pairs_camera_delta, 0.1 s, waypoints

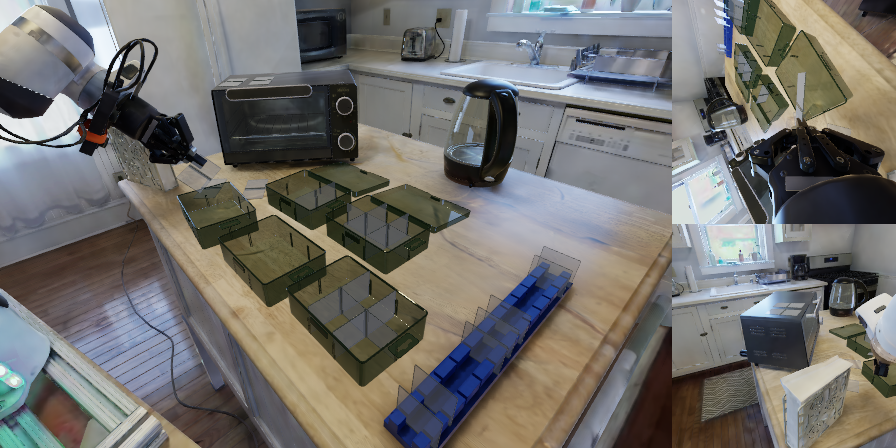R -284 -129 723, 76 55 34, -64 58 49, 2. Camera 384, -4 -84 -54

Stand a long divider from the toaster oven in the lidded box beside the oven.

position x=+47 y=-1 z=+1 rotation rx=+0.3 ry=+0.1 rz=+16.8 grip=-2
